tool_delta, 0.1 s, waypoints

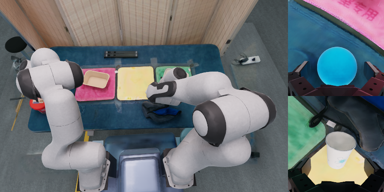R 95 960 529, -23 95 23, -68 1 -74, 85. L -560 1050 622, 26 95 18, 56 0 -83, 85. Camera 1081, 1 89 46, 100 -1 0

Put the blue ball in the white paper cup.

R499504519501501505500 L500500500501501499499
